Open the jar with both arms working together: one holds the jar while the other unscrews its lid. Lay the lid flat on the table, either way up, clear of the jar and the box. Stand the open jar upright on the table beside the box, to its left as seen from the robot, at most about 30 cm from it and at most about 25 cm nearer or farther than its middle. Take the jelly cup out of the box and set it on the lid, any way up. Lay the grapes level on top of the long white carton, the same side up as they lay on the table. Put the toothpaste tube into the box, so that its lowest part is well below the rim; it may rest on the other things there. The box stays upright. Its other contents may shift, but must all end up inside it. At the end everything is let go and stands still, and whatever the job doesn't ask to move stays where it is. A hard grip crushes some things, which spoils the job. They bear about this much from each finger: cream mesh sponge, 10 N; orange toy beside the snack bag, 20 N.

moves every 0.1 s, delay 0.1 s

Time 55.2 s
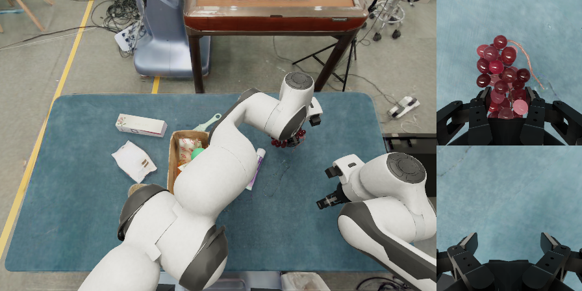C567 R597696283500600499594500535085e601565188 L568704343516599498525494403045e483617254

L472490515498482503490
L473491515498483502490
L471491515498483502490
L471490515498482502490
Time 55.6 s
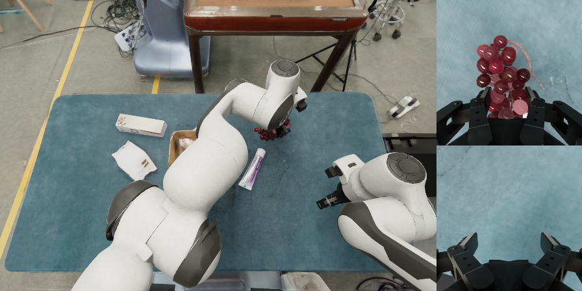C567 R597696283500600499594500535085e601565188 L556700350512599499550493414045e480614255

L471489515498482503490
L473490514498482503490
L473490515499482503490
L472491515499482502490
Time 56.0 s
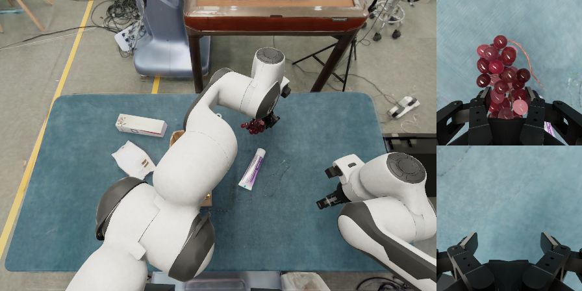C567 R597696283500600499594500535085e601565188 L544697357508600499572493431045e477612257

L472490515499482502490
L470491514499482502490
L471492513499482503490
L470493510499482503490
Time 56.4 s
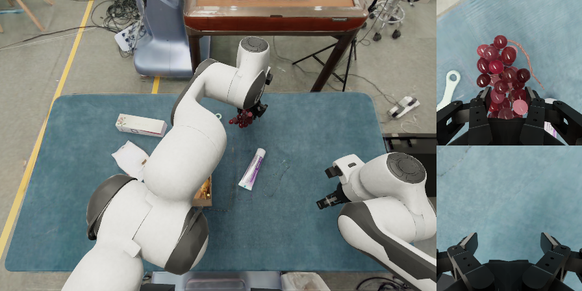C567 R597696283500600499594500535085e601565188 L531694364505600500589496454045e474611258

L470494510499482502490
L468496508500482502490
L467497506500482502490
L468498505500482502490
